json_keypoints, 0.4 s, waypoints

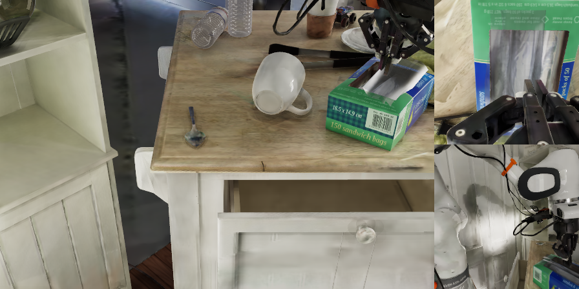R 325 -286 110, 8 -7 -99, 100 7 7, 8. Camera 20 538 485, 54 -63 -55, -76 -65 0
{"arm": {"points": [315.6, -277.6, 229.4, 311.0, -286.6, 109.0, 338.9, -284.7, 111.1]}}

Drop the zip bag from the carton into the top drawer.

{"arm": {"points": [316.9, -277.3, 270.0, 314.8, -281.4, 149.7, 334.3, -277.0, 150.9]}}
